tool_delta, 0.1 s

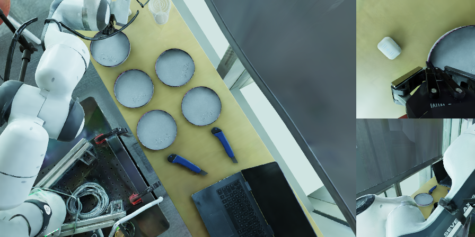R -285 1140 552, 0 100 0, -9 0 -100, 3. Camera 1185, 0 99 14, 100 0 0

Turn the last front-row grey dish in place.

R472501502500500469497
